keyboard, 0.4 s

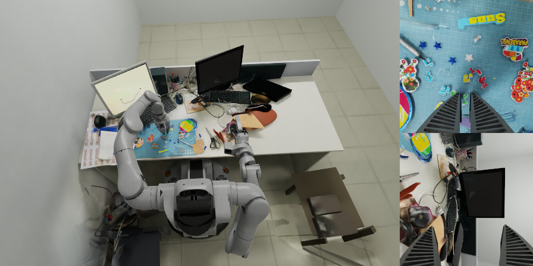R 191 1023 636, -6 33 94, -3 -94 33, 119. L -266 1294 756, 0 100 0, -98 0 -20, 16. Camera 1308, -1 87 50, 100 2 0

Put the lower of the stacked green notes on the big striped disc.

R> x1 L> f1 s1 x12
